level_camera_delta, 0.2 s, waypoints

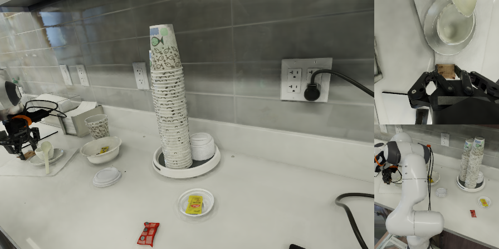R -707 405 815, 0 100 0, -31 0 -95, 57. Camera 423, -4 39 92, 99 11 0

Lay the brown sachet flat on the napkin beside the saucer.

R501497497499499500515
